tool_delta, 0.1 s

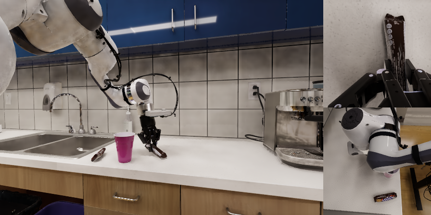R -45 225 760, 18 97 -17, -70 1 -72, 25. Camera 444, 0 3 100, 100 1 0

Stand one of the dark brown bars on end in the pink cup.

R514514445497484494499
